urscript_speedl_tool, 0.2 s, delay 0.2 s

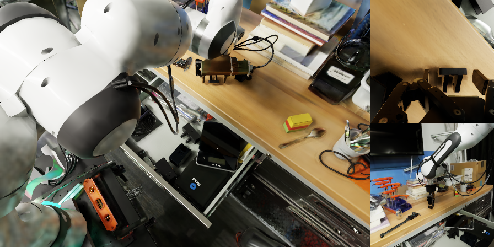R 94 691 544, 0 100 0, -100 0 -2, 72. Camera 1052, -1 88 47, 100 2 0

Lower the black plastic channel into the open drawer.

speedl(in_tool([0.000, 0.000, 0.000, 0.00, 0.00, 0.00]), a=5)
rq_move(57)
